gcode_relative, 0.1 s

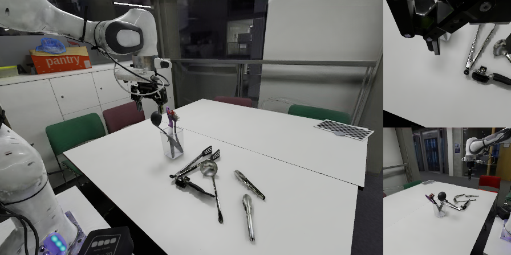R 424 -50 389, -3 6 -100, 36 -93 -7, 87. Camera 28 -649 635, 66 63 -42, 67 -74 -6

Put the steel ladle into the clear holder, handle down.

G91 G1 X9.2 Y-6.9 Z-6.6 A-0.3 B-0.2 C0.9 S87.5
